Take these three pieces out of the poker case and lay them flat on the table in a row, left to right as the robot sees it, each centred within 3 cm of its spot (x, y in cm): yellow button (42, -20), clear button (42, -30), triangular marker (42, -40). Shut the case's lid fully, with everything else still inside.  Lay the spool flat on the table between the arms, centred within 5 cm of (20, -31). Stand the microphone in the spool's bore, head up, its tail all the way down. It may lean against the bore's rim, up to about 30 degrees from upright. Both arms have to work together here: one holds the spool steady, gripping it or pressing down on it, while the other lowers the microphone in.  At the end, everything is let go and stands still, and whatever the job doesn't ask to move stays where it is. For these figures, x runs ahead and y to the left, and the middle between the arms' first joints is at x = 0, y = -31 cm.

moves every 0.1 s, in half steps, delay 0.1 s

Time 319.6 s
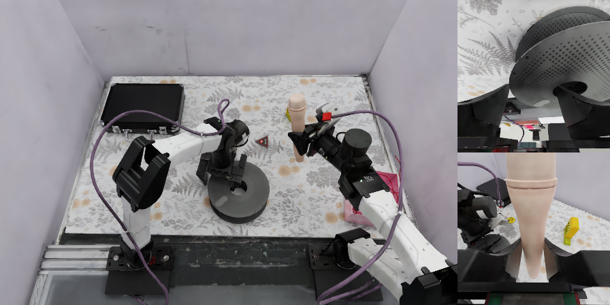C560 R542668369444509583583502556036 L486717347501600501597499477090

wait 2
L496498498
L495472497
L495446497500500496500
L492438498497500485482
L490436502494500472482
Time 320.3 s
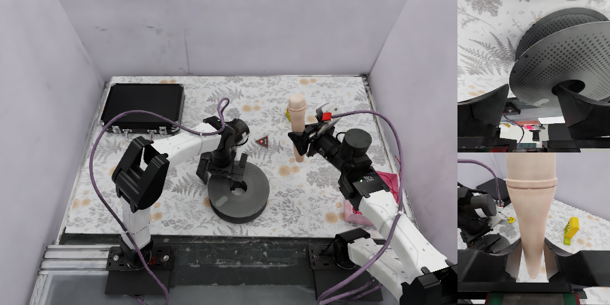C560 R542668369444509583583502556036 L487715348503600502597498477089

R476500485502494501490 L485456499489500460466
R451502470503486504490 L481476497484502453478
R430504457504482505490 L484494487480506449464
R426508452503482506490 L496498491482508443479
